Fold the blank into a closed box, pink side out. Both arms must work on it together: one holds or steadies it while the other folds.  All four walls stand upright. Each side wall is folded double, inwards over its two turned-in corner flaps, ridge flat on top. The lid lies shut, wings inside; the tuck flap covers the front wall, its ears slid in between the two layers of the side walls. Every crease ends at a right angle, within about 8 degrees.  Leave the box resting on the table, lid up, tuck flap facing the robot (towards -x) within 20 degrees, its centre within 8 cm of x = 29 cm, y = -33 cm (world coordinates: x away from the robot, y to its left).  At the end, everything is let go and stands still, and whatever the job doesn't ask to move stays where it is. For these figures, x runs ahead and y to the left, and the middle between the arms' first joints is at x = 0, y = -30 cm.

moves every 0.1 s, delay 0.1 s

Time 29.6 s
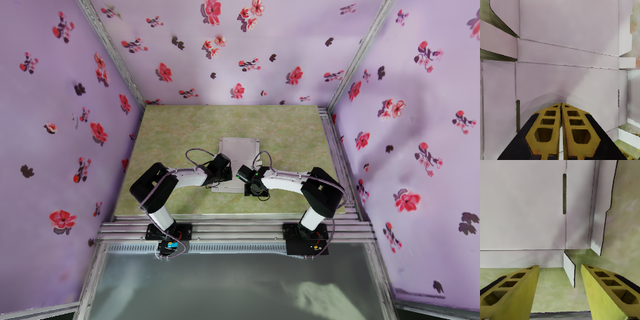C560 R522739339500599517600500499053 L490740364537584541592461496000

R506501498500502500491 L497507496
R506501498 L497507496
R505500499 L496507496498500502500
R505500499 L496507496498500502500
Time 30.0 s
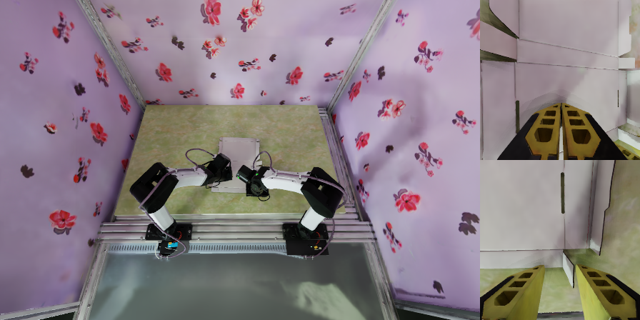C560 R522740339500599517600500498041 L490740364537583541592461496000

R505500499 L496507496498500502500
R503500499 L496507495497500502500
R501498500 L496507495497500502500
R501498500 L496507495497500502500
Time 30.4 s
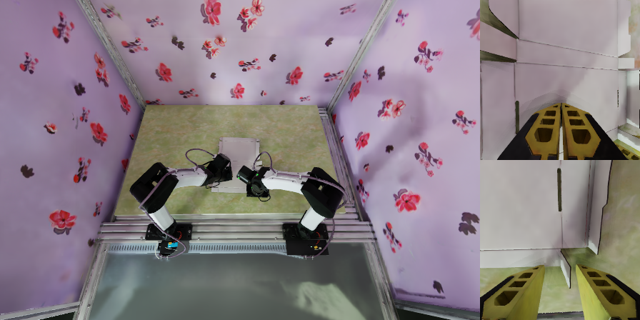C560 R523740338501599516600500498041 L490740365537583541592461496000

L496507495497500502500
L496507495497500503500
R499499501 L496507495497500503500
L496507495497500502500
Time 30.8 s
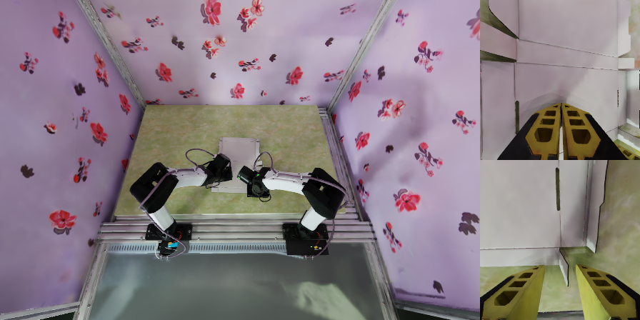C560 R524740338501599517600500498041 L490740365537583541592461496000

R499500501500500500460 L496507495497500502500
R499500501500500500460 L496507495497500502500
R499500501500500500484 L496507495497500503500
L496507495497500503500
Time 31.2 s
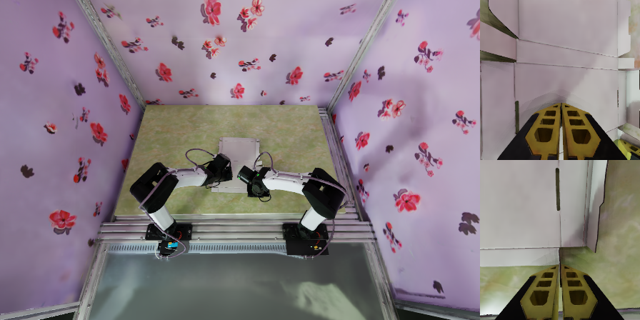C560 R524740338501599517600500498000 L490740365537583541592461496000

L496507495497500502500
L496507495497500503500
L496507495497500503500
L496507495497500503500
L496507495497500502500
L496507495497500503500
L496507495497500503500
L496507495497500503500
L496507495497500503500
L496507495497500503500
R499499501500500500540 L496507495497500503500
R499500501500500500540 L496507495497500503500
R499500501500500500539 L496507495497500503500
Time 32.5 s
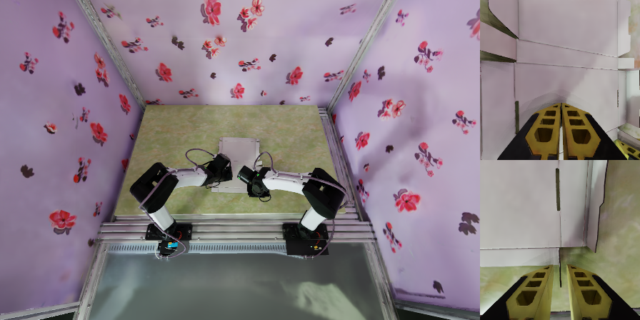C560 R524740338500599517600500498028 L490740365537583541592461496000

R500500500500500500516 L496507495497500503500
R500500500500500500508 L496507495497500503500
L496507495497500503500
L496507495497500503500
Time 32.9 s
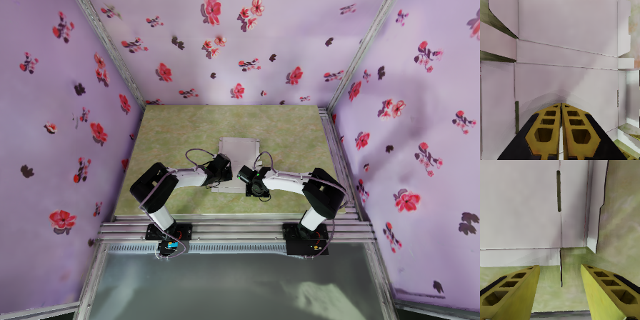C560 R523739338500599517600500498055 L490740365537583541592461496000

L496507495497500503500
R500495499 L496507495497500503500
R500490498 L496507495497500502500
R500479496 L496507495497500503500
R501470493 L496507495497500503500
R501456490 L496507495497500503500
R502448488 L496507495497500503500
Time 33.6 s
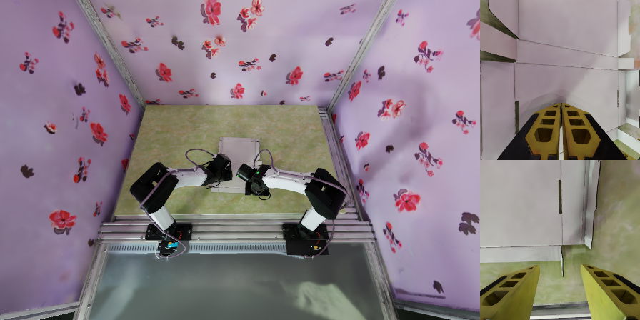C560 R523734339500599517600500497055 L490740365537583541592461496000

R504459487 L496507495497500503500
R507475488 L496507495497500503500
R511491503497500499530 L496507495497500503500
R509496521496499503530 L496507495497500503500
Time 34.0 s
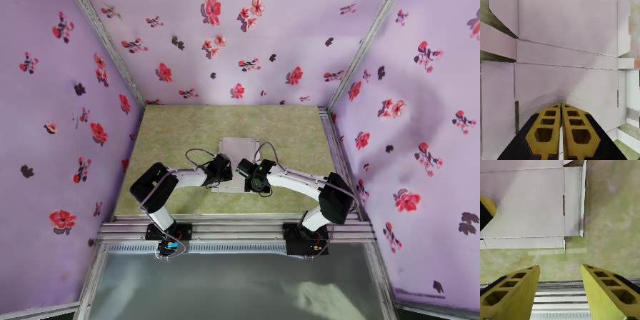C560 R522723338499598518600502497062 L490740365537583541592461496000

R504496536497498507515 L496507495497500503500
R499498527497496507500 L496507495497500503500
R492502525496493508500 L496507495497500503500
R489503528496492510500 L496507495497500503500
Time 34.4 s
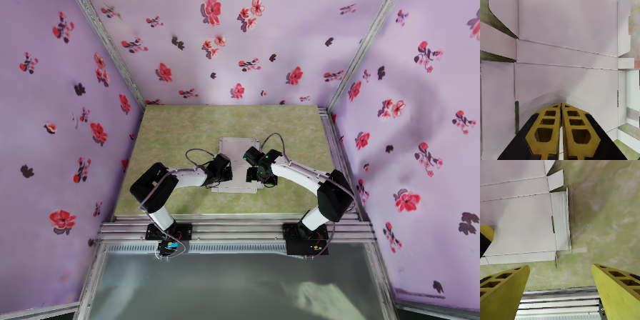C560 R527721348498599516600503491084 L490740365537583541592461496000

R488501539497493513500 L496507495497500503500
R489500531499494511500 L496507495497500503500
R486500531499493512500 L496507495497500503500
R485500533499492513500 L496507495497500503500
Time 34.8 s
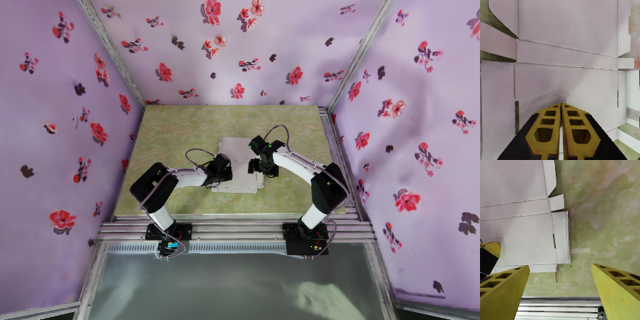C560 R529722358493599513599508491084 L490740365537583541592461496000

R485500542498493514500 L496507495497500503500
R488500533499494512500 L496507495497500503500
R487500532499493512500 L496507495497500503500
R486500532499493513500 L496507495497500503500
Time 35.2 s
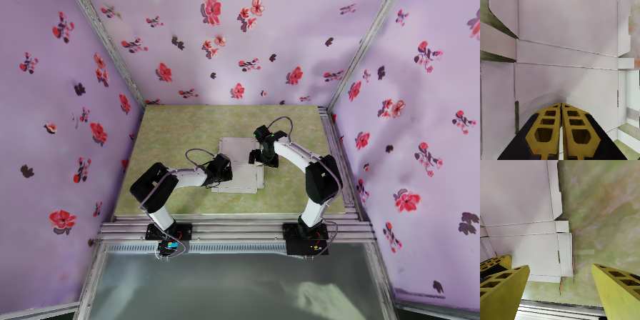C560 R529722370485598511598516491084 L490740365537583541592461496000

R486500540498493514500 L496507495497500503500
R490501529498495512500 L496507495497500503500
R490513513499494509500 L496507495497500503500
R488522498499494507500 L496507495497500503500
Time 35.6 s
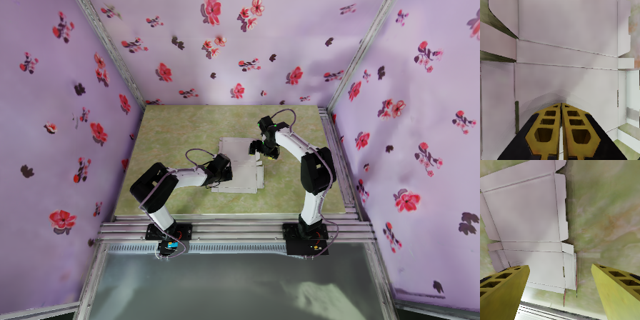C560 R529722382477597511597524492084 L490740365537583541592461496000

R487529495499494506500 L496507495497500503500
R488532496498495505500 L496507495497500503500
R488528498499495505500 L496507495497500503500
R488523500501495505500 L496507495497500503500
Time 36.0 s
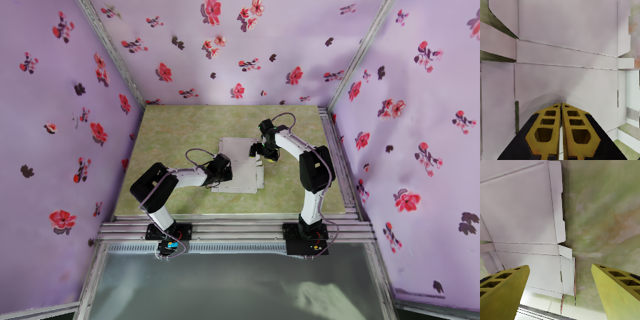C560 R529728381477597509597524492084 L490740365537583541592461496000

R488519499501495505500 L496507495497500503500
R488518498501495505500 L496507495497500503500
R489518498500496505500 L496507495497500503500
R490519496499496505500 L496507495497500503500
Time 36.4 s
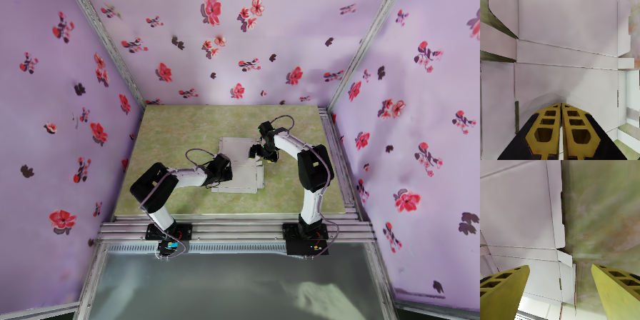C560 R528732382476597510597525493084 L490740365537583541592461496000

R489518496499496505500 L496507495497500503500
R489516496499496505500 L496507495497500503500
R490513496500496505500 L496507495497500503500
R490511496500496504500 L496507495497500503500
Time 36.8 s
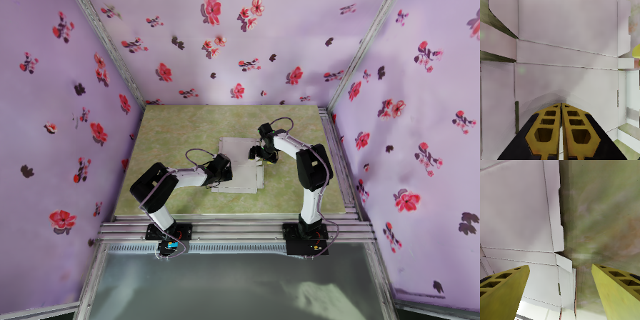C560 R528734382476597510597525493084 L490740365537583541592461496000

R490510495499496504500 L496507495497500503500
R490508496499496504500 L496507495497500503500
R490508496499496504500 L496507495497500503500
R490508495499496504500 L496507495497500503500
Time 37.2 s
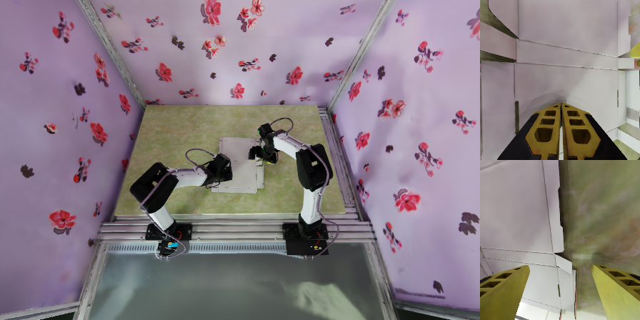C560 R528735382475596510597525493084 L490740365537583541592461496000

R491507495499496504500 L496507495497500503500
R493505495499497503500 L496507495497500503500
R495502498500498502500 L496507495497500503500
R497500500 L496507495497500503500
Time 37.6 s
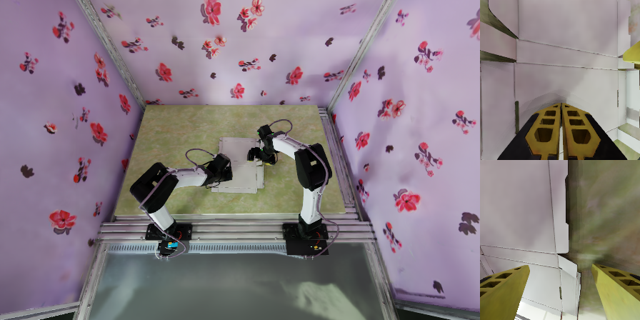C560 R526737381472596508596528496084 L490740365537583541592461496000

R499500500 L496507495497500503500
L496507495497500503500
L496507495497500503500
L496507495497500503500
L496507495497500503500
L496507495497500503500
R501500499500500500460 L496507495497500503500
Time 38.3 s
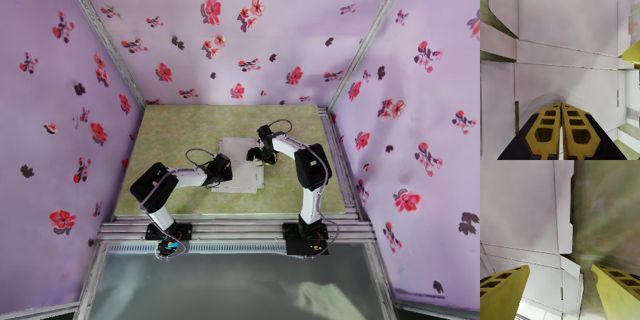C560 R526737381471595509596529497084 L490740365537583541592461496000

R501500499500500500460 L496507495497500503500
R501500500500500500460 L496507495497500503500
R500499501500500500464 L496507495497500503500
R500498501500500500474 L496507495497500503500
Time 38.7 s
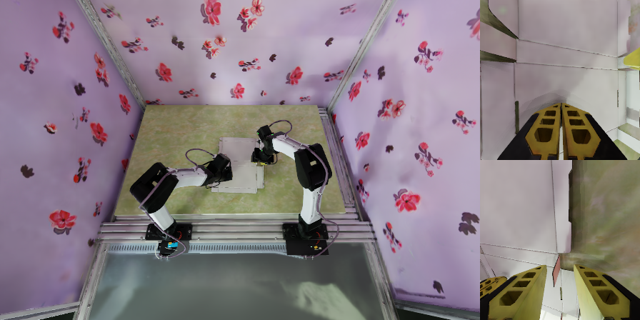C560 R526737381472596508596529496026 L490740365537583541592461496000

R500498501500500500492 L496507495497500503500
R500499501 L496507495497500503500
L496507495497500503500
R500498501 L496507495497500503500
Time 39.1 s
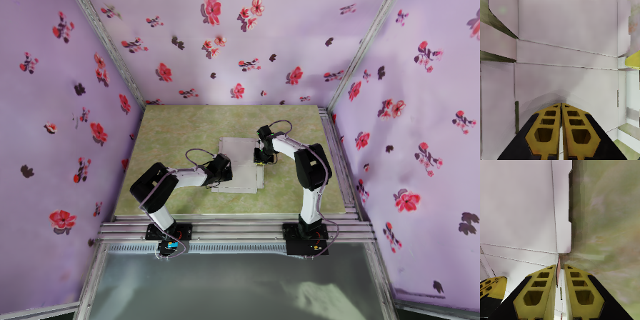C560 R526737381472596508596529496008 L490740365537583541592461496000

R500499501500500500539 L496507495497500503500
R500499501500500500539 L496507495497500503500
R500498501500500500520 L496507495497500503500
R500499501 L496507495497500503500
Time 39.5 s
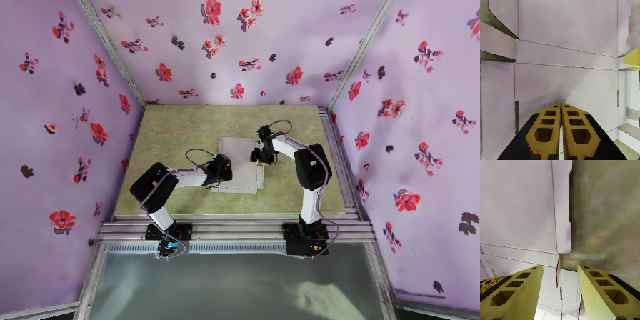C560 R526737381472596508596529496046 L490740365537583541592461496000

R500498501 L496507495497500503500
R500498502 L496507495497500503500
R499500502501500494511 L496507495497500503500
R498503502500500489511 L496507495497500503500
R498506500500499483506 L496507495497500503500
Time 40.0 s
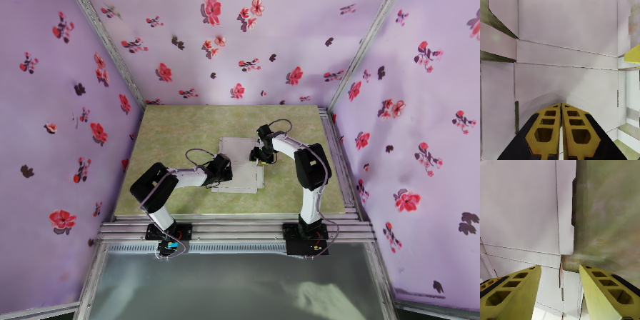C560 R525736382472596509596528498053 L490740365537583541592461496000

R501508497499500479500 L496507495497500503500
R506508496499502477500 L496507495497500503500
R510508496499504476500 L496507495497500503500
R513506496499505481500 L496507495497500503500
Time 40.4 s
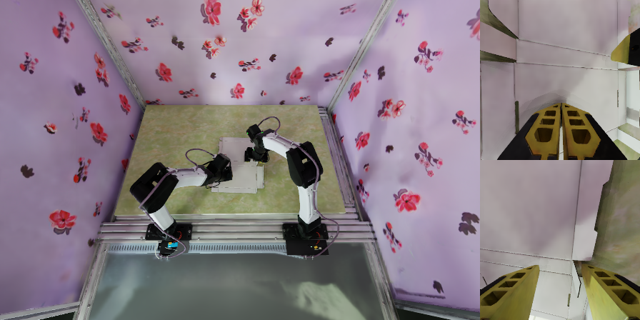C560 R520738383485599509599514503056 L490740365537583541592461496000

R515504496499505486500 L496507495497500503500
R516502496499505490500 L496507495497500503500
R514501497499505493500 L496507495497500503500
R512501498500504494500 L496507495497500503500
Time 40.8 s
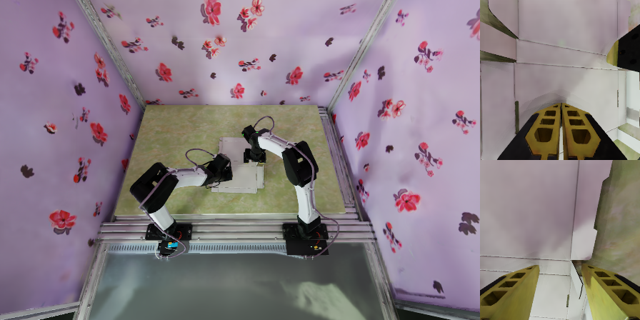C560 R521739382495600508600505502056 L490740365537583541592461496000

R511502498500504494500 L496507495497500503500
R509502498500503495500 L496507495497500503500
R506502498500503497500 L496507495497500503500
R504502498 L496507495497500503500
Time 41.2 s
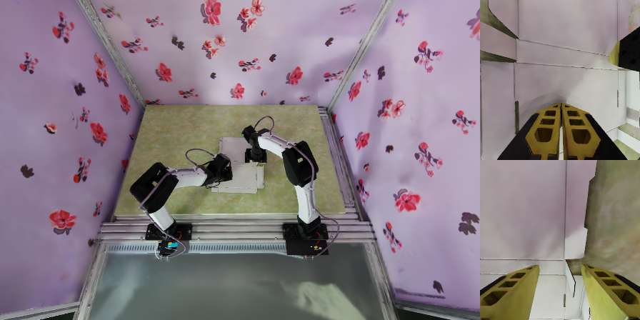C560 R523739382499600508600501500056 L490740365537583541592461496000

R502501498 L496507495497500503500
R501502498 L496507495497500503500
R501502498 L496507495497500503500
R500502498 L496507495497500503500
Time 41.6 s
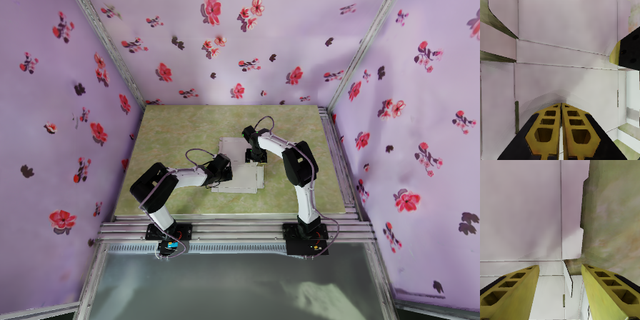C560 R523739382500600509600500498056 L490740365537583541592461496000

R501502498 L496507495497500503500
R501502498 L496507495497500503500
R500502498 L496507495497500503500
L496507495497500503500
L496507495497500503500
L496507495497500503500
R499500500499499500460 L496507495497500503500
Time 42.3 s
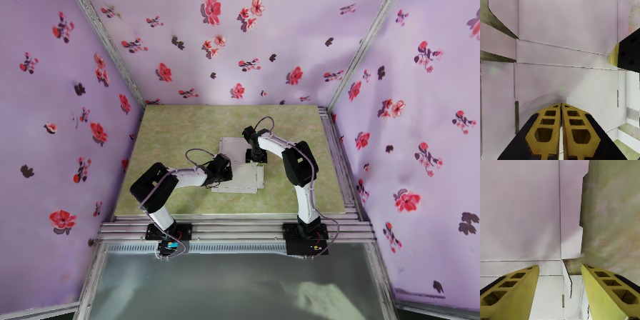C560 R524740382500600508600500498056 L490740365537583541592461496000

R499500500500499500460 L496507495497500503500
R499500500500499500463 L496507495497500503500
R499500500500499500483 L496507495497500503500
L496507495497500503500
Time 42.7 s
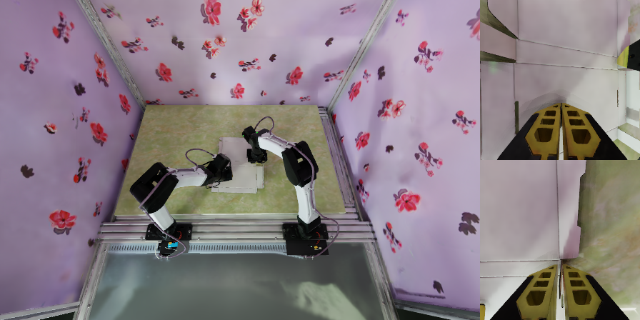C560 R524740382502600509600499498002 L490740365537583542592461496000

R496499500 L496507495497500503500
R496500500 L496507495497500503500
R496500500 L496507495497500503500
R496500500 L496507495497500503500
R496499500 L496507495497500503500
R497500500 L496507495497500503500
R497500500 L496507495497500503500
R497500500 L496507495497500503500
R497500500 L496507495497500503500
R497500500 L496507495497500503500
R497500500 L496507495497500503500
R499498501 L496507495497500503500
R500497501 L496507495497500503500
R500497501500500502540 L496507495497500503500
R500497501500500502540 L496507495497500503500
R501497502500500501540 L495507495497500503500
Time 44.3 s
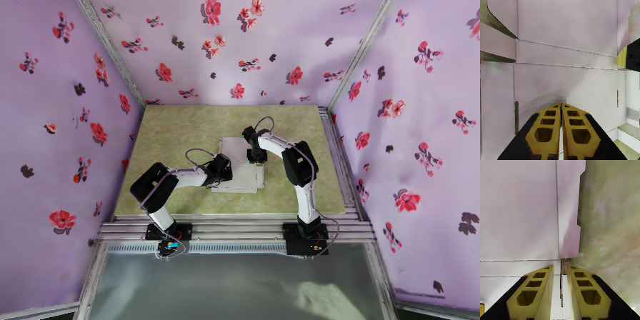C560 R524740381501600508600499498027 L490740365537583542592461496000

R503497503501500500516 L496507495497500503500
R504497503501500499508 L496507495497500503500
R503497503 L496507495497500503500
R503497502 L496507495497500503500
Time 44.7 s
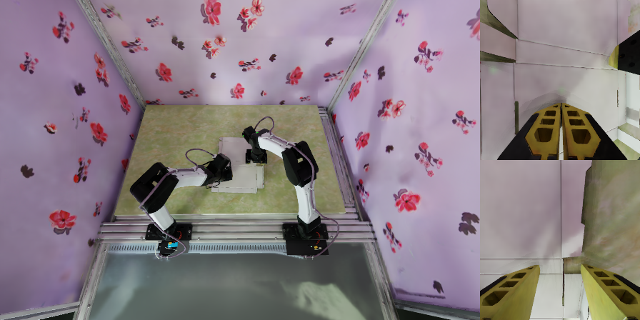C560 R523740381499600507600501499055 L490740365537583542592461496000

R502497502 L496507495497500503500
R502492501 L496507495497500503500
R501486501 L496507495497500503500
R501475500 L496507495497500503500
R501465499 L496507495497500503500
R501452497 L495507495497500503500
